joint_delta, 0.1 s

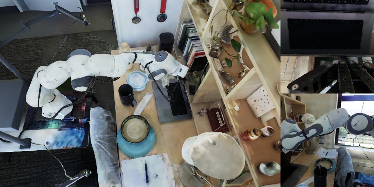R joints -8 47 15 -72 -18 151 6, 886 43 242, 56 4 -82, -8 100 0, 0. Camera 543 -564 1273, 3 46 -89, 100 -7 0

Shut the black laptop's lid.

R478400500318504526524501
